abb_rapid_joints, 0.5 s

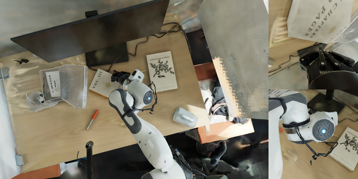R joints 10 75 14 -56 52 167 -43, 845 269 73, 53 49 -70, -19 87 46, 0. Camera 617 168 1408, 9 0 -100, -11 -99 -1
MoveAbsJ [9.5,75.3,14.3,-56.4,52.3,167.0,-43.4], vmax, fine, tool0;
g_MoveTo 0.0;

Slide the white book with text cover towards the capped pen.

MoveAbsJ [10.1,77.4,13.4,-53.4,51.6,166.1,-42.4], vmax, fine, tool0;
